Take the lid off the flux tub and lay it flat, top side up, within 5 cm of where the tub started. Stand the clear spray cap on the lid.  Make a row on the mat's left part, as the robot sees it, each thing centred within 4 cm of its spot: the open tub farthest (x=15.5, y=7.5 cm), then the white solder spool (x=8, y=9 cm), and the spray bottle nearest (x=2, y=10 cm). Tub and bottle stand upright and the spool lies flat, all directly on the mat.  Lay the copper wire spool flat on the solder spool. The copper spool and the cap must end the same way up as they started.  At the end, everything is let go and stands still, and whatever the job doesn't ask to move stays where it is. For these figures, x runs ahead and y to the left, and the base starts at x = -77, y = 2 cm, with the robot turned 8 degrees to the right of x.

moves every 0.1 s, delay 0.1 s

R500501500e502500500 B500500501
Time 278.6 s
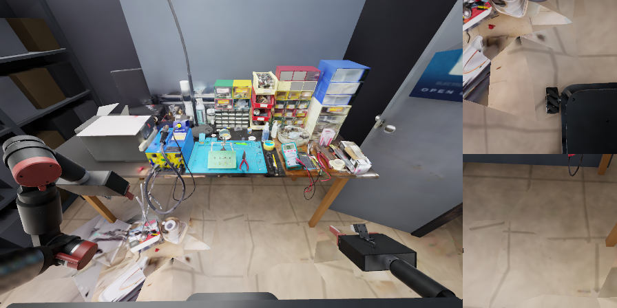C540 R603640313497561579600499504070e620621189 L406618331502596529600499496071e388610288 E500539

R501502498499500501500e508497500 L499497501
R501504497498499503500e516494501 L499497501
R501506496497499504500e524491501
R503509494495499505500e531488503
R504511492494499506500e536484504
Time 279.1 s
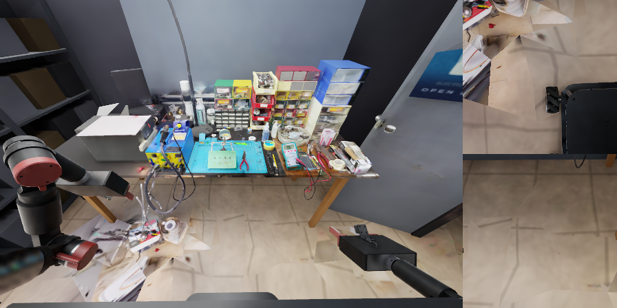C540 R603642312493563577600506504070e627618191 L406618330502596529600499497070e388610288 E500539

R506511490493500507500e541479505
R508512488491501507500e545474508
R511512487489502507500e547470512
R515512486487503507500e548464514
R519510484486504507500e547457516
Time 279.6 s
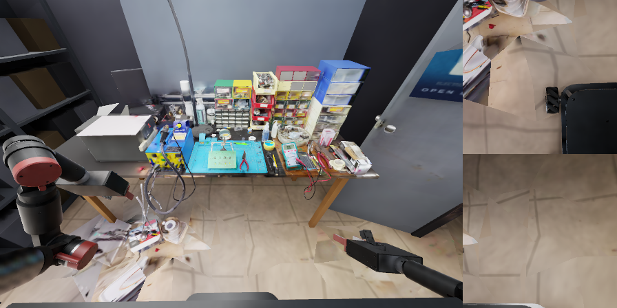C540 R606647307486572568598520499070e647608194 L406618331502596529600499497070e388610288 E500539

R522507484485506507500e545451518
R525505483484509506500e542446522
R527501484484511504500e537442525
R529498485484513503500e532439528
R530494487484514502500e525436530
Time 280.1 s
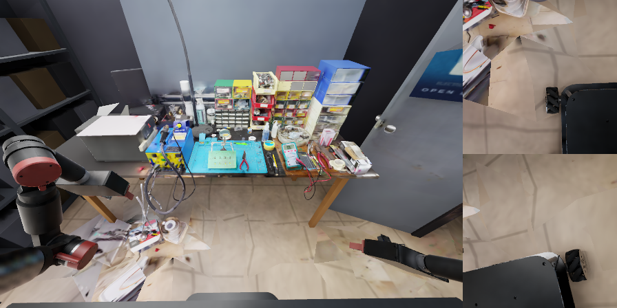C540 R619651298485588545591530473070e670580207 L406618331502596529600499497070e388610288 E500539

R530489489485516500500e519435532
R530485491486517499500e511435533
R528482494487518498500e505436533
R525479497489519497500e498438534
R521477498490519496500e493441533
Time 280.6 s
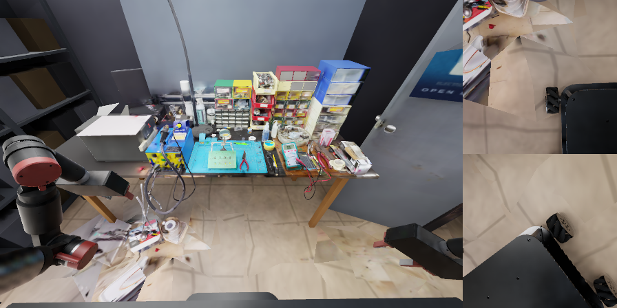C540 R634644293496597524575519437070e677547223 L406618331502596529600499497070e388610288 E500539

R518476501491518495500e488446532
R514477503493517495500e484451530
R511478504495517495500e481455526
R508479505496515495500e480461523
R505481505497513496500e480467520
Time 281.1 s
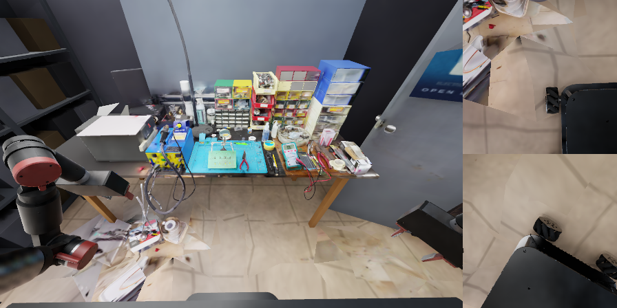C540 R642632295509599511549505413070e671522238 L406618331502596529600499497070e388610288 E500539

R503484504498511496500e482473516
R501487504499508497500e484479513
R500491503499505498500e488485510
R500496501499503498500e493492507
Re497497504
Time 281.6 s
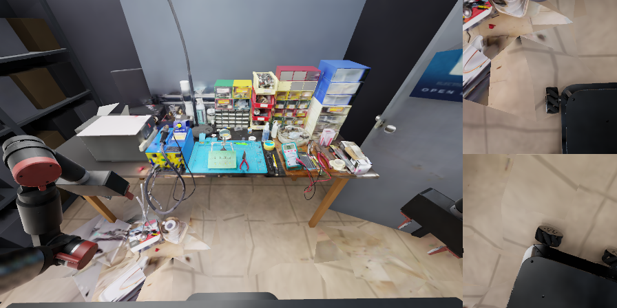C540 R643625297516599506533501405070e663510245 L406618331502596529600499497070e388610288 E500539

hold
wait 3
B505499504
B510498508
B514497511
B517496513
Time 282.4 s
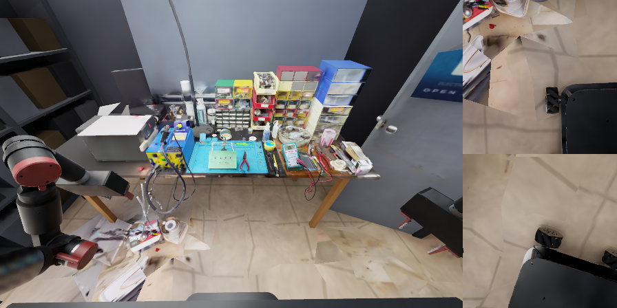C540 R643625298516598506532501405070e663509246 L406618331502596529600499497070e388610288 E500539

B518496513
B518496513
B519496513
B519496514
B519495514
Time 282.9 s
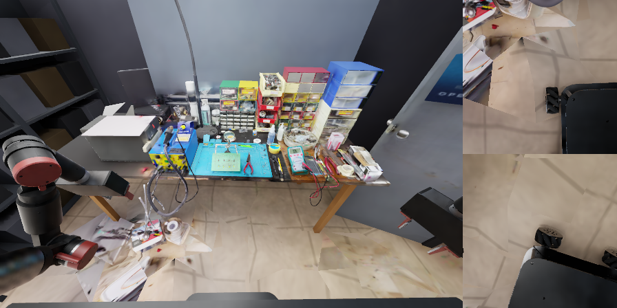C539 R639626304516598507535501406070e659510253 L400619331501596529600499500070e384611288 E500539

B519495514
B518495514
B518496514
B518496514
B519496514
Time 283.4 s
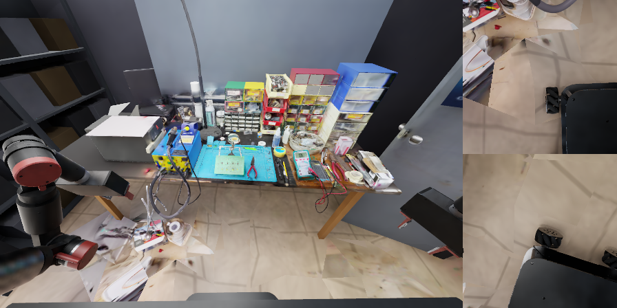C539 R642624302516598506532501405070e661509250 L404617336502596529600499496070e387610294 E500539

B519496514
B519495513
B519495513
B518495513
B518496514
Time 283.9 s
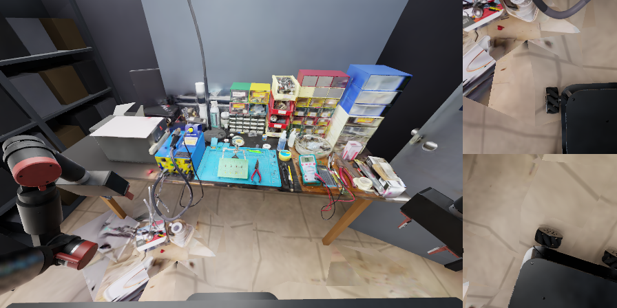C540 R639627300516598506533501405070e659511249 L402620333502596529600499497070e384612290 E500539

B518496514
B518496514
B519496514
B519495514
B519495514
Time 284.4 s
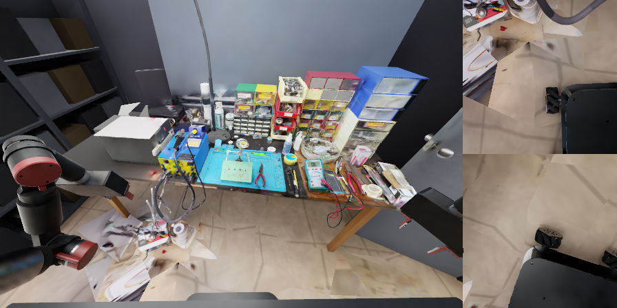C539 R639626302516598506533501406070e659511251 L402619333502596529600499498070e385612290 E500539

B519495514
B518496513
B518496513
B518496513
B518496514
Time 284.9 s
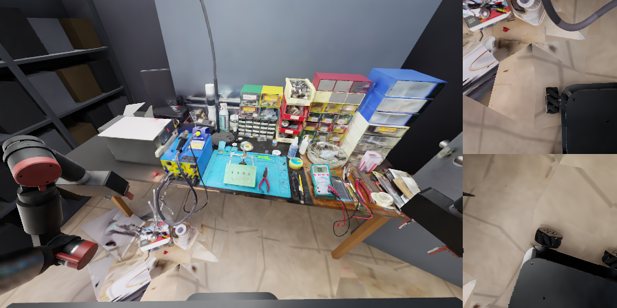C540 R641624298516598506532501405070e660509247 L403617333502596529600499496070e386610290 E500539

B518495514
B518495514
B518495514
B519496514
B519496514
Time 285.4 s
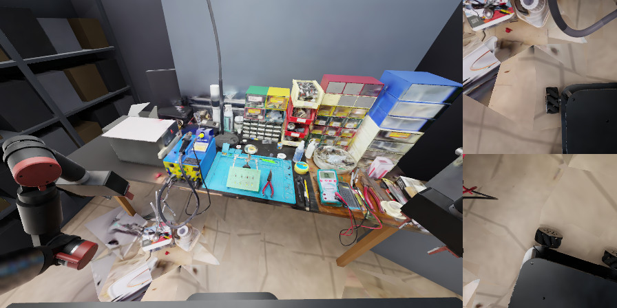C540 R639627302516598506533501406070e659512250 L401620333502596529600499498070e384613290 E500539

B519496514
B519496514
B518496513
B518496513
B518496513
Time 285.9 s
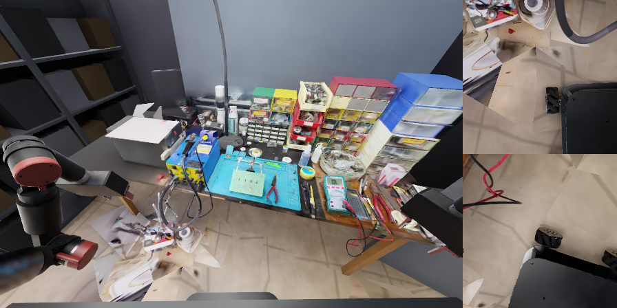C540 R640628303516598506533501406070e659512251 L402621335502596529600499497070e385614292 E500539

B518496514
B519496514
B519496514
B519497514
B519497514
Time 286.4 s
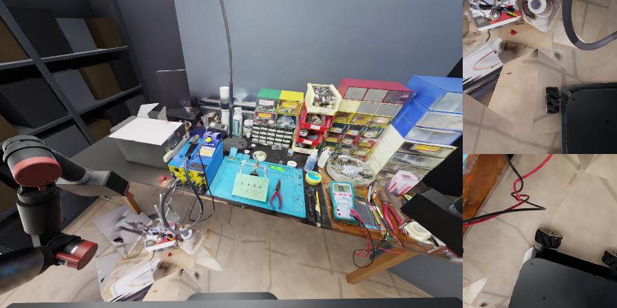C540 R637628301516598506534501406070e657513250 L399621331502596529600499498070e382614288 E500539

B519497513
B519497513
B519497513
B518497514
B518497514
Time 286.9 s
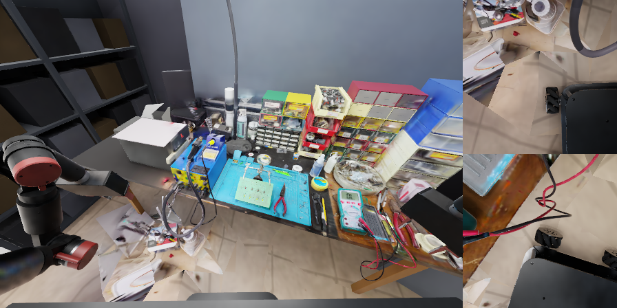C540 R643625298516598506534501406070e664509248 L405618326502596529600499499070e389611283 E500539

B518497514
B519497514
B519497514
B519497514
B519496514
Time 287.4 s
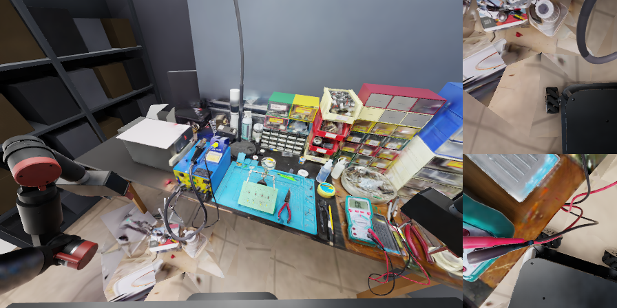C541 R640629301516598506533501406070e660514250 L402622332502596529600499498070e385615289 E500539

B519496514
B519496513
B519497513
B519497513
B518497514
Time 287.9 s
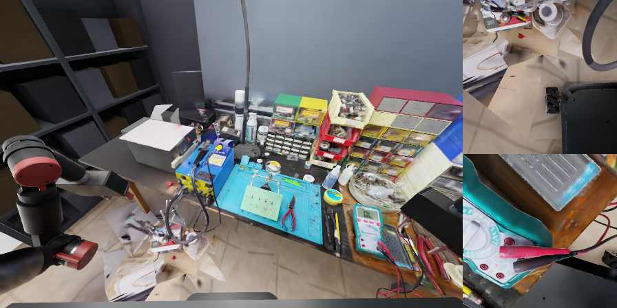C539 R638624302516598506532501405070e658509250 L401617335502596529600499497070e384610292 E500539

B518497514
B518497514
B519497514
B519497514
B519497513
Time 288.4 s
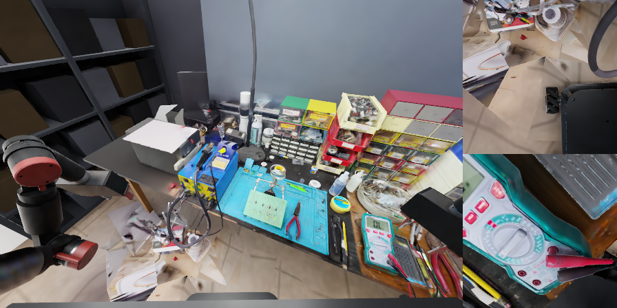C539 R641626302516598506533501405070e660510251 L403619335502596529600499497070e386612292 E500539

B519497514
B519497514
B519496514
B519496514
B519496514
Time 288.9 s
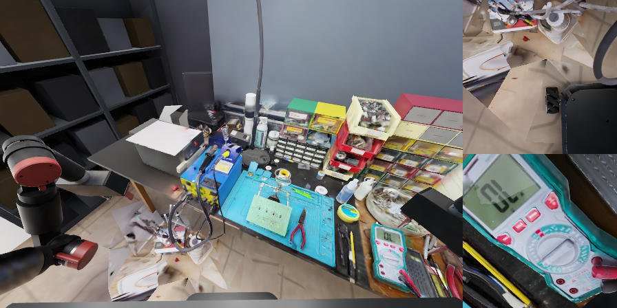C539 R639626303516598506533501406070e658510252 L401619335502596529600499498070e384612292 E500539

B519497513
B518497513
B518497513
B518497514
B519497514
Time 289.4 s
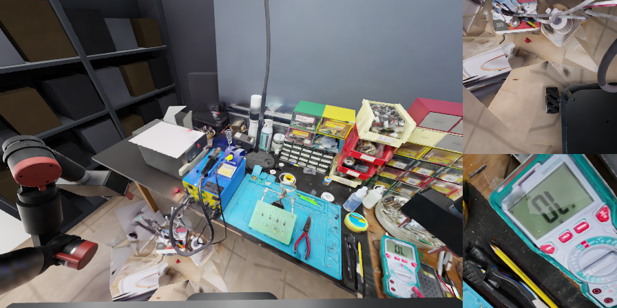C540 R639627299516598506532501405070e658512247 L402620333502596529600499496070e384613291 E500539

B519497514
B519496514
B519496513
B519496513
B519497513
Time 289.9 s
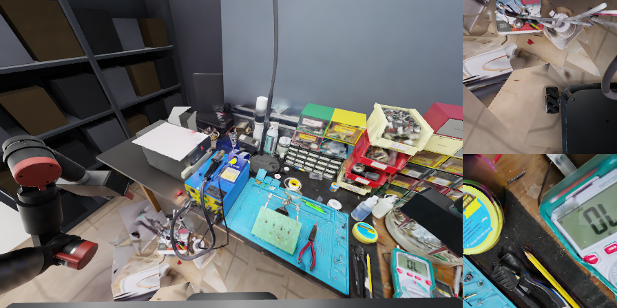C540 R639629301516598506532501405070e658513250 L402622334502596529600499497070e384614291 E500539

B519497514
B519497514
B519497514
B519496514
B519496514
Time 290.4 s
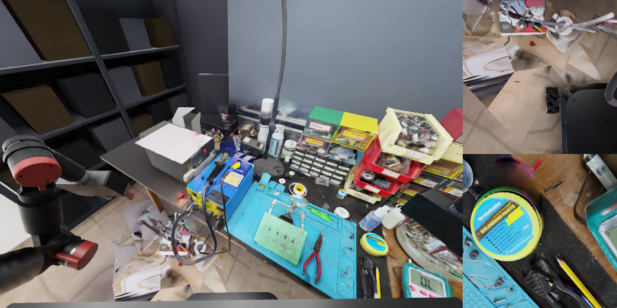C540 R637626302516598506532500405070e656511250 L400619335502596529600499497070e382612292 E500539

B518496514
B518497514
B514498510
B509499506
hold
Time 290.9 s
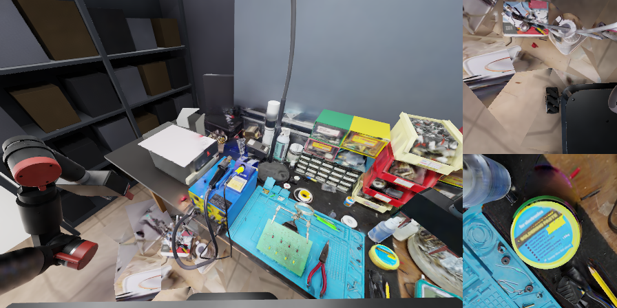C540 R640626301516598506532500405070e660511250 L403619334502596529600499497070e385612292 E500539

hold
hold
hold
R500501499500504501500 L505497499502502500500
R499503498500507501500 L510494498503505500500
R499507495500515502500 L523487495507510500500
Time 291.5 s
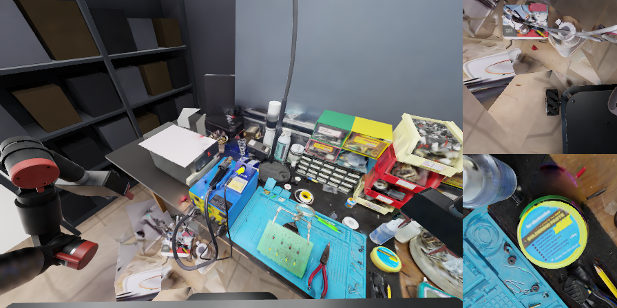C540 R640627300516599506529501404070e660511250 L404618334503595531600499495070e386612292 E500539

R499510492500522503500 L533481493510515500500e498492507
R498514489500530504500 L542475491513519498500e496488510
R497517487500535505500 L546472489514522497500
R497518487500537505500 L549470491511523495500
R499512494501521503500 L531483495506513496500e542496527
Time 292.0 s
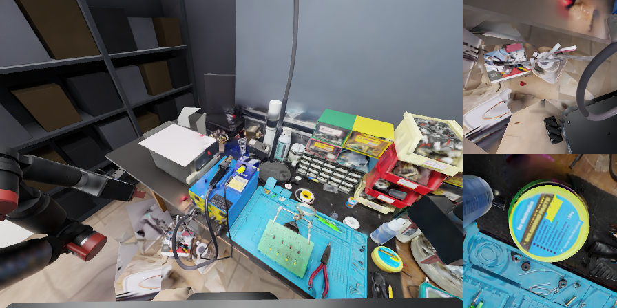C540 R639632295510599499478501403070e660513250 L424605330518587546593500463070e393607299 E500539

R500505499501504501500 L509496496505503498500
R499509495501517502500 L520488495507510497500
R499509495501517502500 L520489494508509497500
R498512493501521502500 L529485492510512495500
R498517490502532503500 L542477489513519492500
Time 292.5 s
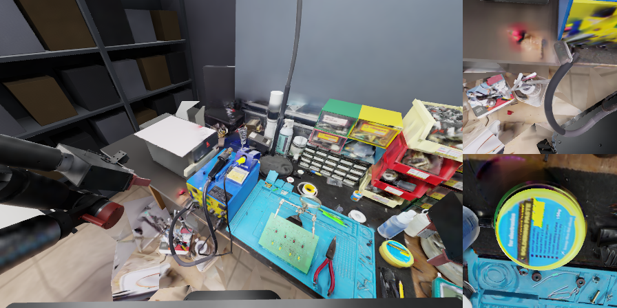C540 R639625293505600498449501414070e661513242 L436587328532580550585499448070e405593310 E500539

R498516490503531503500 L545475488512520491500e508493510
R498513492503526503500 L539478489510518491500e490497505
R499509495502517502500e489489497 L525486493507512494500
R499506497501510501500e484480505 L516491496503506496500
R500502498501504500500 L507496498501503499500e487499501
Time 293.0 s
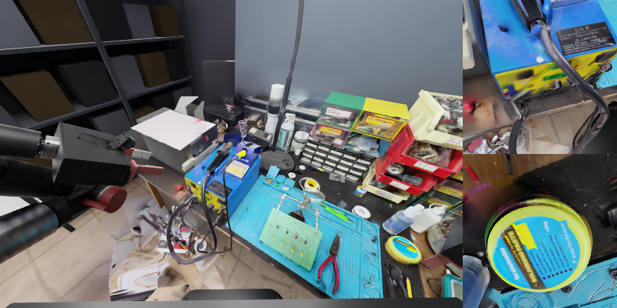C539 R637622290500600500417500445070e659508235 L454567323556566550567499426070e408581313 E500539

Le484499501
hold
hold
hold
hold
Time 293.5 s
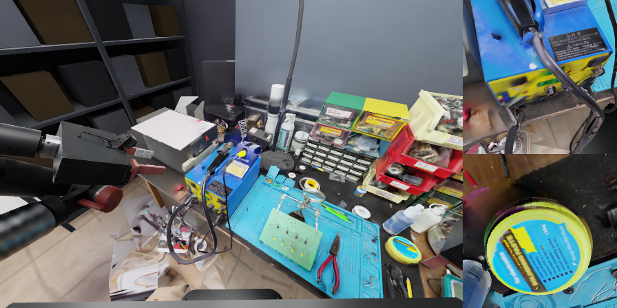C539 R637622289500600501416500446070e657506236 L455566322558565549565500424070e405581313 E500539

hold
R502509500
R503517501
R502525500499500500500e494494529
R501530499e490493538
R500522502
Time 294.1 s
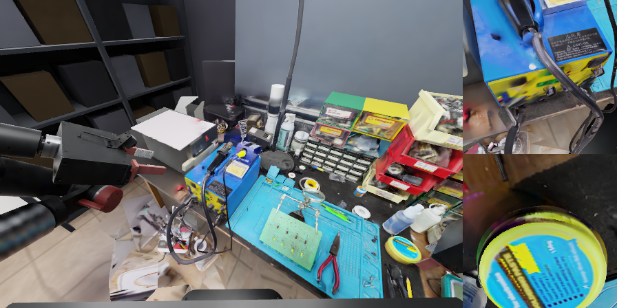C539 R638630290500600501416500446070e656505243 L455566322558565549565499424070e405581313 E500539

R497513506
R495505508e487492524
R494501508e482488524
R497501505499500499460
R500501501500500499460
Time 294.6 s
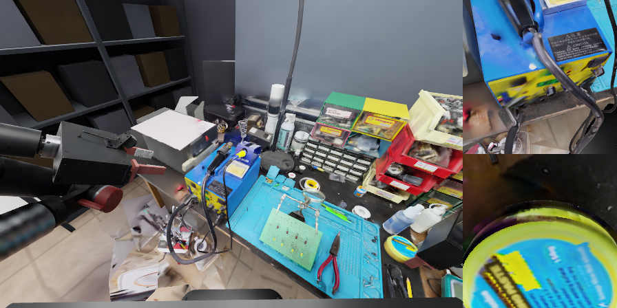C539 R636635292500600500416500446070e651502255 L455566322558565549565499424070e405581313 E500539

R500501500500500500460
R501500500501500500460e494496504
R500500500501500500460e494496504
R500500501
hold
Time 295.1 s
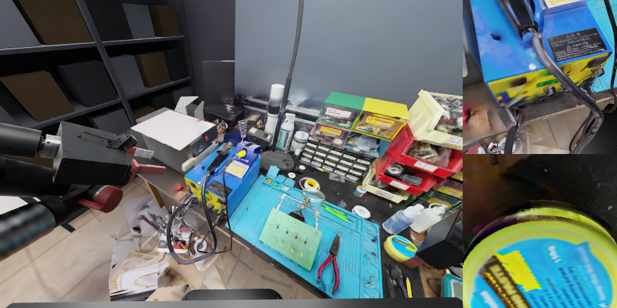C539 R636635293500600500416500446069e649500257 L455566322558565549565499424070e405581313 E500539

hold
R500496500 L507501499501501498500
R500492500 L515503497502503497500
R498484501500499500490e484498478 L531507493504508495500e507520500
R495478501500498500490e478499471 L544510490506512492500e515532498
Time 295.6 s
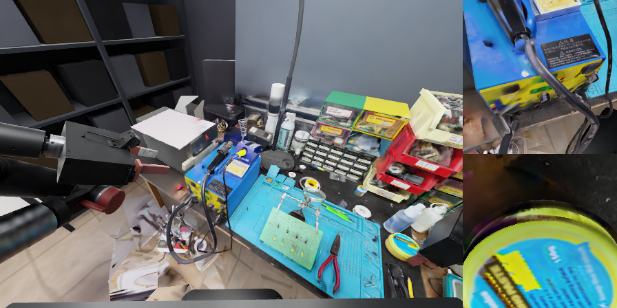C540 R634632291500600500416500446069e646500250 L459567321562562548562499421070e407585312 E500539

R483474502500492500490 L554512488506514490500
R472473502500486500490 L561513486506515489500
R465476502501483500490 L562516485505515488500
R461478501501480500490 L561517484504515488500
R459480501500479500490 L560520483502513490500
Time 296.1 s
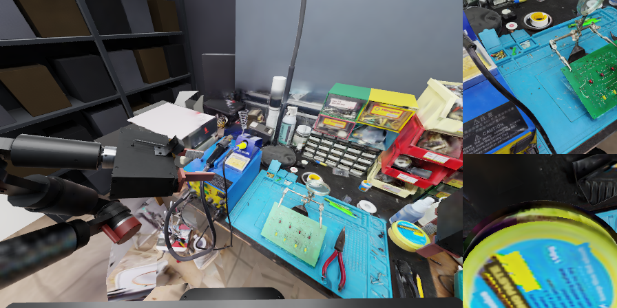C540 R622608286500600500430500429069e638488234 L489562308583543535538500408070e420596298 E500539

R458481501500480500490 L559521483501512491500
R458481501500479500490e495500505 L558524482501511493500
R458481501500479500490e498502508 L557528481500510494500
R458482501500479500490 L556529480500509495500
R458482501500479500490 L554530479500508495500e518525459
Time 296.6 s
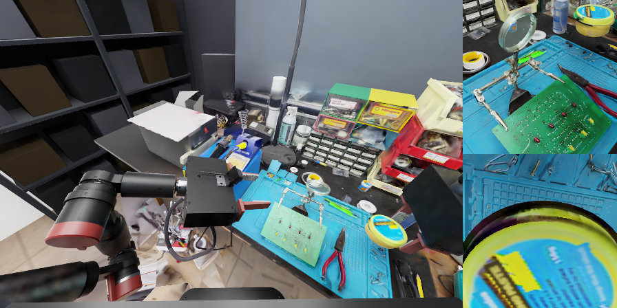C540 R602598286500600501459500409069e634487235 L518572300593531519519500402070e428617280 E500539

R460482501500480500490 L554530479500508496500e520521459
R461483501500481499490e493501518 L555530479499508496500
R467489500500484500490e497504521 L549527481499507496500
R473494500500486500490 L544525483499506496500
R483500500500492500490 L531517488500505497500e517504478
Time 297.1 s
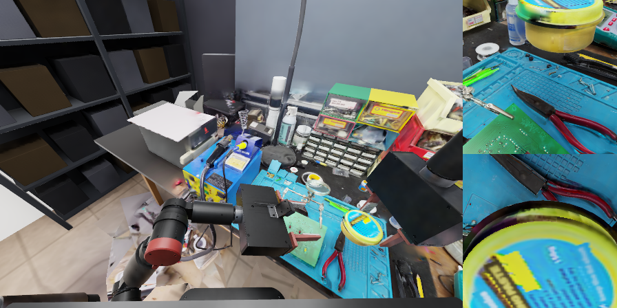C540 R580589286500600501496501400069e628485243 L549589289597523504504500400070e436626262 E500539

R491504500500496500490e500504512 L518510493500503499500e517502480
R497503500e504505509 L508504497
R499502499 L502502499
R500501499
hold
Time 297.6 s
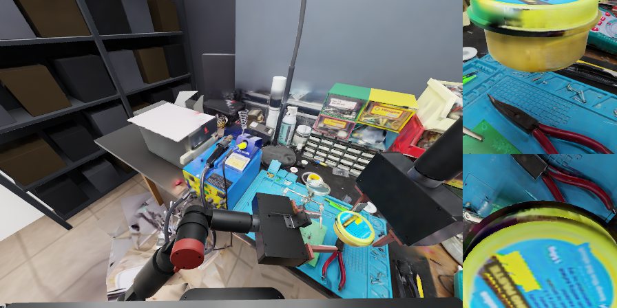C540 R577590286500600501502501400069e628486247 L556593286598521500500500400070e441626257 E500539

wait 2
L509501501
L518502502
L523503501
L524503500
L521503500
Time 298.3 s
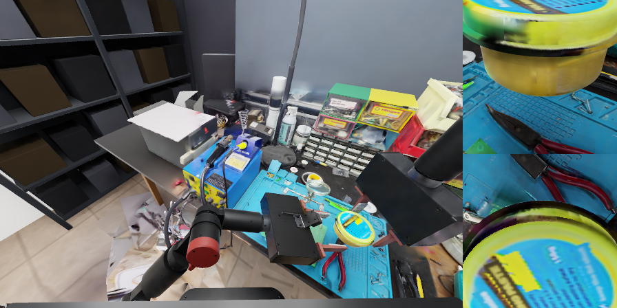C540 R577590286500600501502501400069e628486247 L562594287598521500500499400070e444625256 E500539

L518502500e514494495
L510501500500501500460e510497495
L502501500499501500460
L500501500499500500460
L500501500500499500460
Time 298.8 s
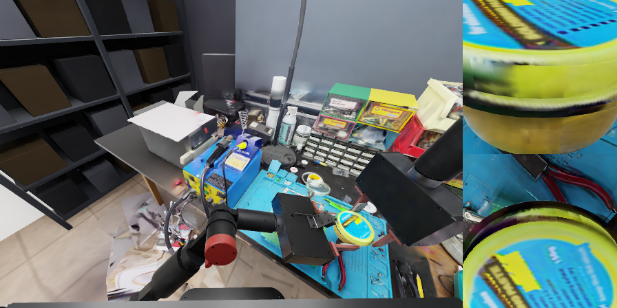C540 R577590286500600501502501400069e628486247 L569594286598521499499500400065e449622255 E500539

L500501500500500500460
hold
R500499500
R499497500
R500495500
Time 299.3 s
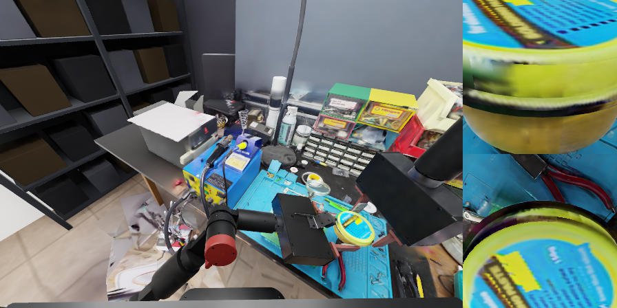C540 R577590286500600501502501400069e628486247 L569594286598521499499500400065e449622255 E500539

R500493500e507505503
R500493500e508506505
R500493500
R500491500 L500502500
R500490500
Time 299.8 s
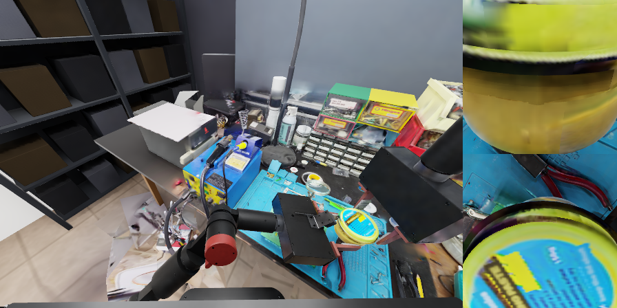C540 R577586286500600501502501400069e630487247 L569594286598521499499500400065e449622255 E500539

R500490500
R500490500e505504503
R500494500e505504505
hold
hold
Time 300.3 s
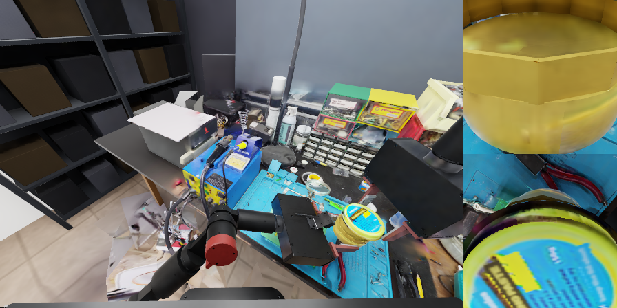C540 R577581286500600501502501400069e632488247 L569595286598522499499500400065e449622255 E500539

hold
R500496500499498500490
R501491500499496500490
R507493497500484500490
R512497494500472500490
R518501491500461500490
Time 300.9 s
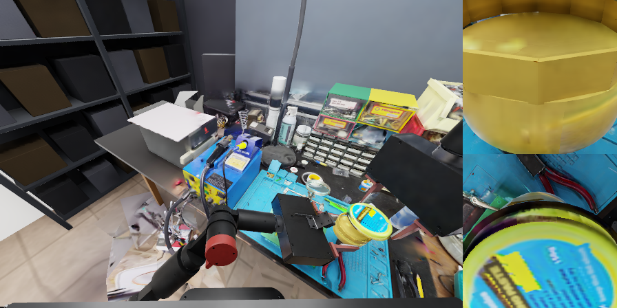C540 R578579286500600500514500401069e634489247 L569595286598522499499500400065e449622255 E500539

R522503490500452500490
R523505489500450500490
R523506489499450500490
R522507490499450500490
R522507490500451501490
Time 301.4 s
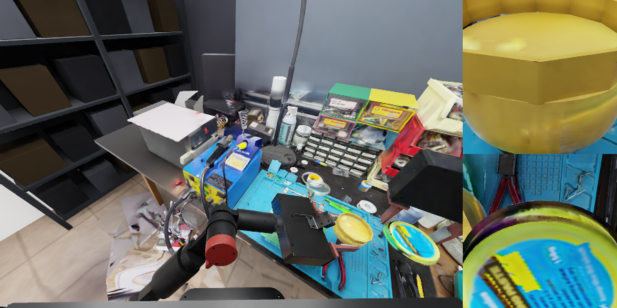C540 R590581280501600500590499456069e650503246 L569595286598522499499500400065e449622255 E500539

R523507492500450501490
R523507494500450500490
R523507496500451500490
R523506498500450500490
R523507501500450500490
